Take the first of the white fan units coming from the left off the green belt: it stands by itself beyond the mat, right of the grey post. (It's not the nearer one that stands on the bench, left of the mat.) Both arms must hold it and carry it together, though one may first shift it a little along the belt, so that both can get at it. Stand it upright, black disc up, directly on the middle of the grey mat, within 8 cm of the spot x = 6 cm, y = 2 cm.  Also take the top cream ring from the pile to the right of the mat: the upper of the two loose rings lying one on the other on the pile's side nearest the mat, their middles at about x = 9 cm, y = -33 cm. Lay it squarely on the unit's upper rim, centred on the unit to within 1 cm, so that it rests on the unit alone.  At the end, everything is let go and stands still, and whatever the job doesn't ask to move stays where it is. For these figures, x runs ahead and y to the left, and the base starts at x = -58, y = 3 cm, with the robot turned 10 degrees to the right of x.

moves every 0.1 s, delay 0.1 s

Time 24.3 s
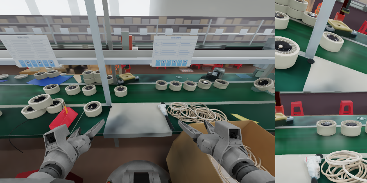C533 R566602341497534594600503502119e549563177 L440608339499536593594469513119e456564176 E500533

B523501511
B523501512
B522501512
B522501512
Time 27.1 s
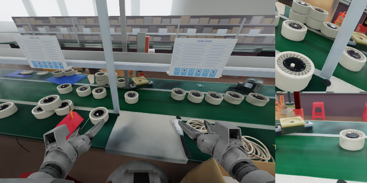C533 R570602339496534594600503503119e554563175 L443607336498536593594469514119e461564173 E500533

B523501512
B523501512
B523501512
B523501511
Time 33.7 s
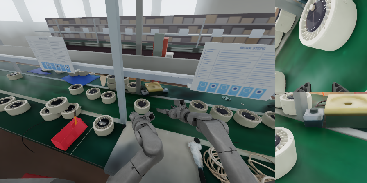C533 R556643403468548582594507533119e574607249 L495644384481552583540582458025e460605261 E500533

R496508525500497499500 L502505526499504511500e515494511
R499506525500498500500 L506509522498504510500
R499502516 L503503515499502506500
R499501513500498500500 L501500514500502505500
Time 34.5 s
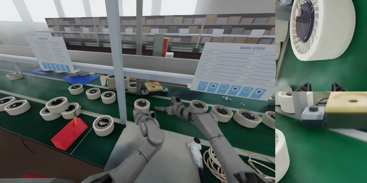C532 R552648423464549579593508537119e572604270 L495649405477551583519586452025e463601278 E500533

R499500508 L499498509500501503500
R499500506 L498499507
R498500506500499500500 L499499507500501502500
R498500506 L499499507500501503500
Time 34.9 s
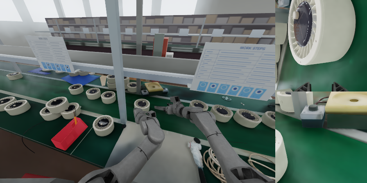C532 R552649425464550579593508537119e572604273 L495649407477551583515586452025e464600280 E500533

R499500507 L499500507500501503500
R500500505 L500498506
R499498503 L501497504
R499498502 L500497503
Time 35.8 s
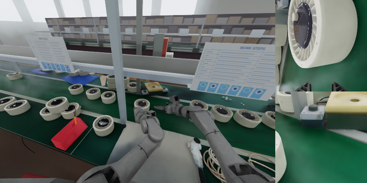C533 R553650418463550579592508538119e574603266 L497649400476550583513587452025e466599273 E500533

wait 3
R498503506 L498503506
R496507511500499500500 L496506511
R492510521 L493510521
R490513529 L491513528
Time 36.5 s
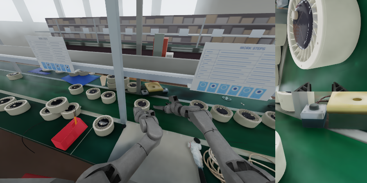C533 R551653422463550578592507539119e573602270 L494652404476550583513586451025e466598275 E500533

R492507523 L495507521
R493504523 L496505521
R492507527 L494509526
R491505527 L495506526
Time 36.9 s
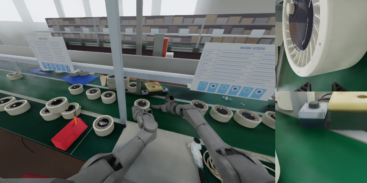C533 R547658431462550578591508540119e569598280 L491657414476550583513586451025e467594282 E500533

R492501524 L498502523e502481525
R493499516 L501500516e503483522
R493498510 L496496513
R493500503 L502497507
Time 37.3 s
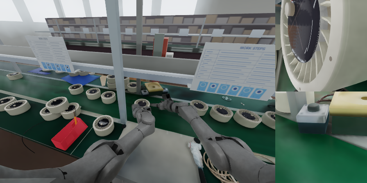C533 R543658437462550578592508539119e565593287 L491658420476550583513587452025e469588289 E500533

R493500500 L507498504
R492500498 L509498503
R490501496 L510499502
R490497495 L510495501e502493507
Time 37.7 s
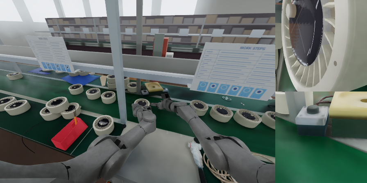C533 R543658438464550579592506538117e564593287 L491658421474550583513587452025e470586291 E500533

R490494495 L510491500e498496506
R489486494499498502500 L508482501
R491482493499498502500 L510478500
R491486493499498502500 L511482499
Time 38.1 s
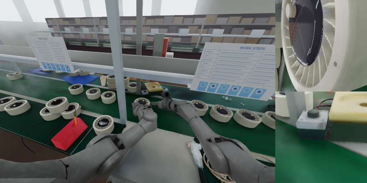C533 R544652438465550579593505538116e565594285 L492653421474550582513586452025e469585292 E500533

R490492493499498503500 L510489499
R489497494499498503500 L509494500
R489500495499498503500 L509497500
R489502495499498503500 L509498500
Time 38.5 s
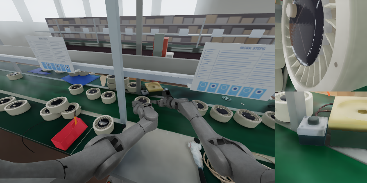C533 R544650437465550579592505538116e566595284 L492650420474550583513587452025e468586292 E500533

R489502495499498503500 L509498500
R489502495499498502500 L509498500
R489501495499498502500 L509498500
R489502495499498502500 L509498500
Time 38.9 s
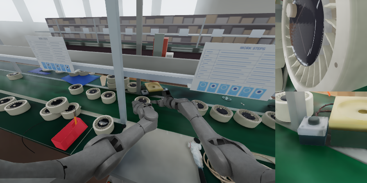C533 R544650437465550579592505538116e566595284 L492650420474550583513587452025e467586292 E500533

R490502496499498502500 L510499500
R490502496499498502500 L510499500
R492501491499498502500 L512498495
R494500486499498502500 L514497491
R499500474499499503500 L519496480
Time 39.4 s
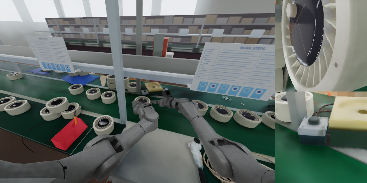C532 R543649444466550580593505537116e565597289 L492649428475550583513587452025e465587300 E500533

R503499465499499503500 L522495472501503500500
R502501459499500502500 L521498469500504500500
R500503458498501502500 L518500469500505499500
R498503461498501503500 L516500472500505499500
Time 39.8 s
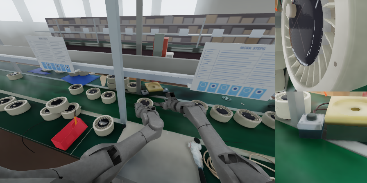C532 R549647432468549581594504534116e567602278 L497647417477549584511587452025e463592294 E500533

R496504461499502503500 L514500473499506500500
R495504459499503503500 L513501472499507500500e486520470
R493505458498503503500 L511501473500507499500e487522464
R496508458498505502500 L515506469499509499500
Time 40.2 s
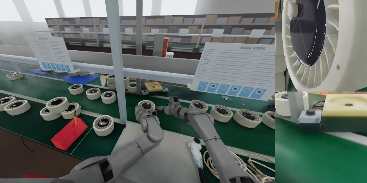C532 R552646418473549583596505529116e567606263 L499646407482549586509587452025e457598286 E500533

R495507457498505502500 L513504470499509500500
R495506457498504503500 L513503471499509500500
R494506458499504503500 L513503472499509500500e485512469
R494506458499505502500 L512503471499509500500e486512466
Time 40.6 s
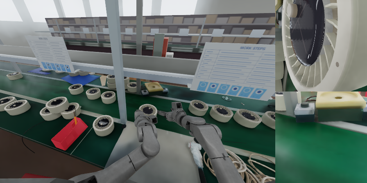C532 R554646403480549585598506520116e563608247 L500646397490549587504587451025e449603276 E500533

R495506459499505502500 L514504469499509500500
R494505458499504502500 L513503470500508500500
R494504458499504502500 L513502470500508500500
R493504459499505503500 L512501471500509500500
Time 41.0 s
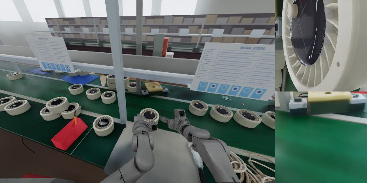C532 R557647388488549586599505511116e558606230 L502647386498549587500587451025e442606267 E500533

R493504460499505503500 L512501471499509500500
R493504460499505502500 L513501470499509500500
R494504459499505502500 L513502469499509500500
R494504459499505503500 L513501469500509500500
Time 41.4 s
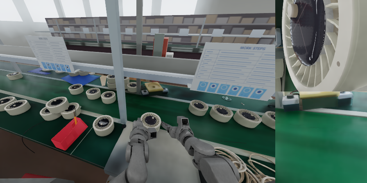C532 R558647373496549587600505501116e553600214 L504647376506549587495587451025e434606260 E500533

R494504459499505502500 L514501469500509500500
R494504459499505502500 L514502469499509500500
R494504460499505502500 L514503469499509500500
R494505460499505502500 L514504468499509500500e484496477
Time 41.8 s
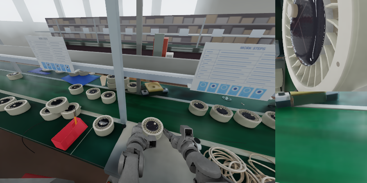C532 R559647358504549587600505492116e548590200 L506647367513549586491587452025e427604254 E500533

R494506462499504503500 L514504469499509500500e486496478
R495508463499504503500 L515507467499508499500
R495509464500503502500 L514509466499507499500
R495510469499502502500 L514510469499506500500
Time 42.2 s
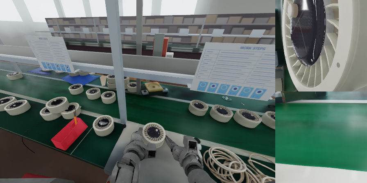C532 R560649344510549587599506485116e546580189 L507648357520549585487587453025e422603247 E500533

R495511474 L513511473499505500500
R494510480500501501500 L512510477499504499500
R493510483 L511511479499503499500
R493509486 L511509481499503500500
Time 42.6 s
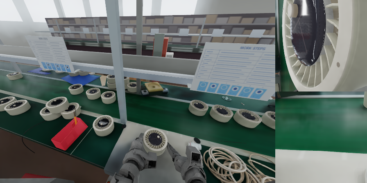C532 R561652336513549586598506482116e545574184 L509651350522548585486588454025e420602243 E500533

R493507490 L510507485498503500500
R493506493 L510505487499503499500
R493506494 L510506487499503499500
R493506494 L511506487499503499500
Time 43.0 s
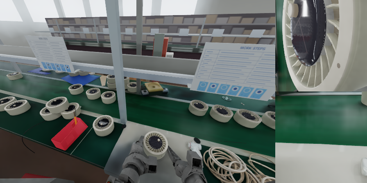C532 R561654333513549586598506482116e545572183 L509653347523549584485587454025e419601241 E500533

R493505494 L511505488499503499500
R493505494499500502500 L511505488
R493505495 L510505489
R493505497e505501499 L510505490
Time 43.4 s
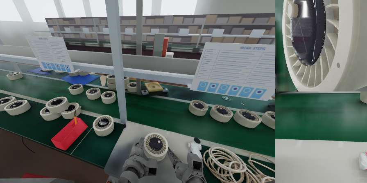C532 R561655332513549586598506482116e546571182 L509655346523549584485587454025e419601241 E500533

R493505498e506502499 L510505491
R493504499 L510504492
R493502500 L510502493
R493502500 L510502492
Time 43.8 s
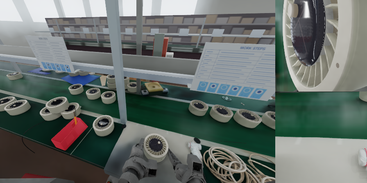C532 R561656331513549586598506481116e547571182 L509655346523549584485587454025e419601240 E500533

R493502500 L510502492
R493502500 L510502492
R493502499 L510502492
R493502499 L510502492
R493502500 L510502492
R495502499 L508502493
R496502498 L506502493
R501502497 L501502495
R505502496 L497502497
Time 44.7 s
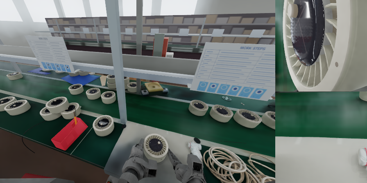C532 R561656331512550586598507482117e547571181 L509656345524549584485587453025e417600240 E500533

R508494495 L492493498
R510486494 L488486499
R509475491499500500495 L488475497
R509467488498500500495 L488465495499501501500
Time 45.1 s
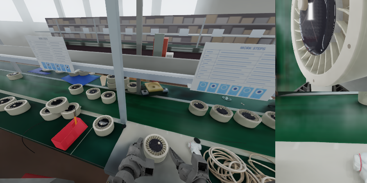C532 R564649330512549586598507483116e549567179 L506650345526549583484587453025e412597241 E500533

R518469482496500501482 L489467494499505501500
R526475477493501501485 L490473494499509501500
R528484475492501501479 L493485493499511501500
R528491476492501501486 L494492493499511502500
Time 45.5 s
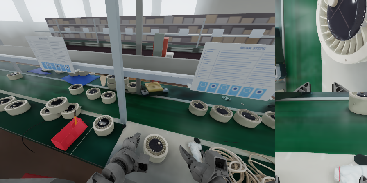C532 R574637323512554583598507481088e550558174 L502639343534551579480586454025e401589244 E500533

R528494477492501500495 L495493495499511502500
R517497485495500500500 L497495498500507501500
R517497485495500501486 L497495498500507501500e482476506
R525495481493501501486 L496494496499509501500e478466510
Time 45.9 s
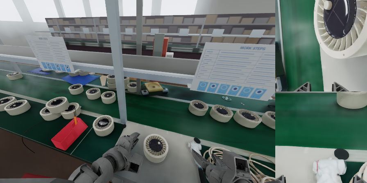C532 R583635317512560579598506481074e551553172 L501637343542551575473586456025e390577249 E500533

R528493478492502501494 L497495491499511502500
R516496485495501501500 L497498493499507502500
R516496486495501501486e510496497 L497498494499507501500
R525494482493501501486e516499497 L497495495499510501500
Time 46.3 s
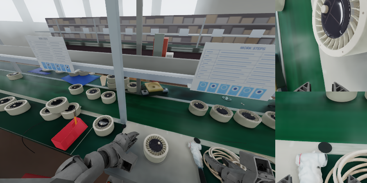C532 R592631311512566574597506478059e552552171 L500635341550553569468585458025e383564254 E500533

R529493479492500500494 L495495494499512502500
R515497487496500500500 L497497496500507502500e493470505
R515496488496501501486 L496497496500507502500e496471504
R525493483494501501486e525501499 L496502489497509501500
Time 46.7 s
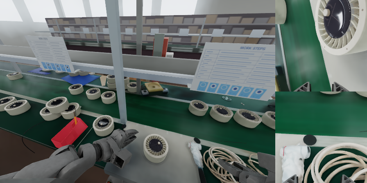C532 R602629304513572568597504477044e559553171 L499631342557553563462585463025e380548259 E500533

R527492481493501501494e533497498 L495503487497511502500
R517497487495500500500 L498511482496508502500
R515499488496500500493 L498516478494507501500
R518496487495501500493 L497508485496507501500e497505478
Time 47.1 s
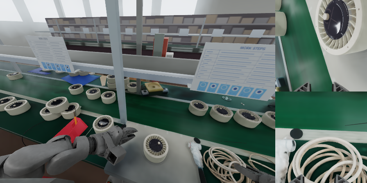C532 R611626299513576563597503477033e568553171 L497628342563554556457584468025e379539257 E500533

R517496488495501500500 L497511484496506501500e497514474
R514497490496500500500e518489499 L497504492498504500500
R512498491e514488498 L497500497499504501500
R510499493498501500500 L498502496498503501500
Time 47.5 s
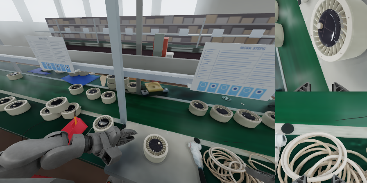C532 R616624295513580559597502476029e574551171 L496629339567556549454583469025e378542250 E500533

R508498495 L499503496e500518483
R508499495498501499500 L498503497499502501500e501524480
R506500495 L499496503
R506500495498500500500 L498498502501502500500
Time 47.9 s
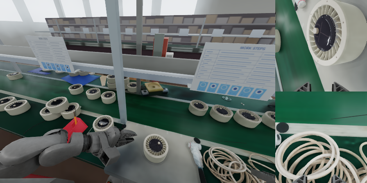C532 R619623294513580558597502475029e576549171 L496629337568557547453582469025e378546246 E500533

R505500494 Le502513490
R504500494498500500500 L499500499e503516488
R505499495 L499498501500501500500
R504501496
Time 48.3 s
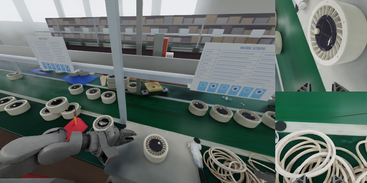C532 R620623293513581557597502476029e578548171 L496629337569556545452583470025e379550243 E500533

R503501497 L499502500e501505498
R502501497 L499502499e501505497
R501501497 L499502500
R501501497
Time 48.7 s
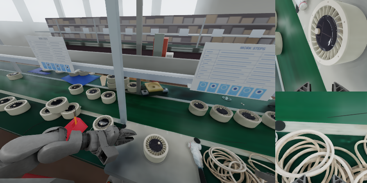C532 R621623293513581557597501475029e578548171 L496629337569556545452583470025e379550242 E500533

R501501498e504502501
R501501498e504502501
hold
hold
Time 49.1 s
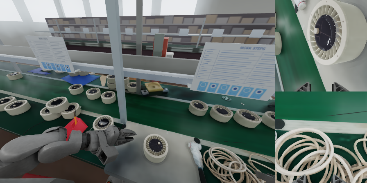C532 R621623292513582556597501475029e580549171 L496629337569557545452582470025e379551242 E500533

hold
R503504505499500500500
R506507510
R509513519498499499500
R511519525
R508513522499498499500e531509517
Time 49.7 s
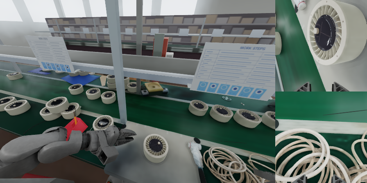C532 R625629297514583554597500475029e589553176 L496629337569557545452582470025e379551242 E500533

R509513522499498498500e531505518
R512518525498499498500
R511514525
R509513522499499499500
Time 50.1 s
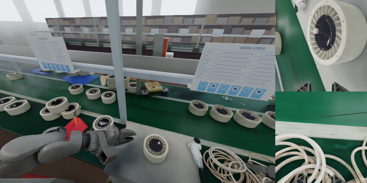C532 R630635306515584552597497476029e600558184 L496629337569557545452582470025e379551242 E500533

R507514518
R506512516499499499500e515503514
R506509512e512500510
R504508509
